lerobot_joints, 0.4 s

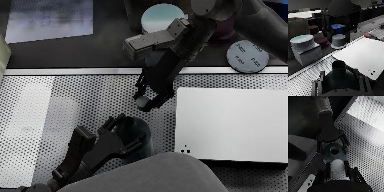R joints 73 41 -74 -77 32 14 78, 436 -66 230, -18 68 -71, 97 26 0, 30. L joints -4 31 31 -101 -26 2 -31, 421 -25 160, 46 -88 -9, -89 -46 -1, 63. Camera 4 -4 948, 52 -8 -85, -29 -95 -9
{"right_j1.pos": 72.7, "right_j2.pos": 41.4, "right_j3.pos": -73.7, "right_j4.pos": -77.3, "right_j5.pos": 32.0, "right_j6.pos": 13.6, "right_j7.pos": 77.5, "right_grip.pos": 42, "left_j1.pos": -3.9, "left_j2.pos": 30.5, "left_j3.pos": 30.7, "left_j4.pos": -100.5, "left_j5.pos": -25.7, "left_j6.pos": 2.4, "left_j7.pos": -30.6, "left_grip.pos": 88}

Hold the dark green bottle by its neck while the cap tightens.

{"right_j1.pos": 73.2, "right_j2.pos": 39.8, "right_j3.pos": -77.0, "right_j4.pos": -81.0, "right_j5.pos": 34.2, "right_j6.pos": 16.6, "right_j7.pos": 71.7, "right_grip.pos": 0, "left_j1.pos": -3.9, "left_j2.pos": 30.5, "left_j3.pos": 30.7, "left_j4.pos": -100.5, "left_j5.pos": -25.7, "left_j6.pos": 2.4, "left_j7.pos": -30.6, "left_grip.pos": 32}
